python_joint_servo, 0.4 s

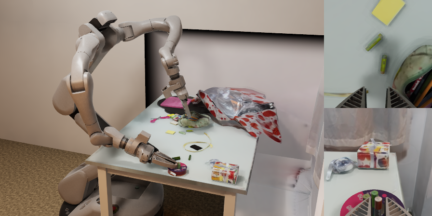R joints 15 -68 -146 -96 71 61 -37, 536 -362 39, 95 7 -31, 7 -100 0, 16. L joints -55 28 124 -123 7 36 -67, 477 90 117, 30 17 -94, -50 87 0, 26. Camera 975 -1732 845, -32 88 -34, 94 34 0
right.servo_j([0.263, -1.185, -2.554, -1.675, 1.244, 1.062, -0.650])
right.gripper.move(0.016)
left.servo_j([-0.963, 0.496, 2.166, -2.142, 0.127, 0.629, -1.178])
left.gripper.move(0.026)

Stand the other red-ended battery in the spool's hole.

right.servo_j([0.275, -1.211, -2.569, -1.697, 1.210, 1.059, -0.666])
right.gripper.move(0.015)
left.servo_j([-0.989, 0.502, 2.200, -2.168, 0.172, 0.576, -1.155])
left.gripper.move(0.027)
